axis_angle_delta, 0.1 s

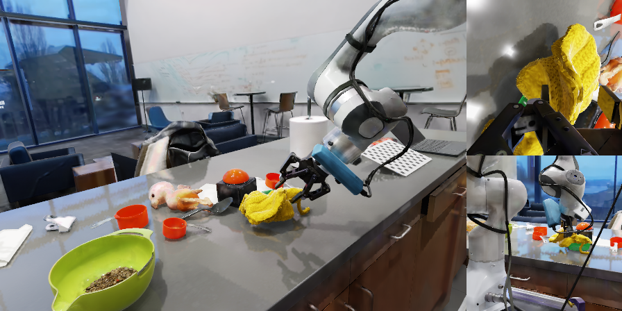R 474 -72 102, 62 36 -70, 54 46 71, 56. Camera 25 483 404, 74 -62 -26, -65 -75 -6

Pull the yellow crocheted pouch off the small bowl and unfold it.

position: 0.9 0.5 -0.7; rotation: 0.56 -0.12 0.82 0.9; gripper: 5.6
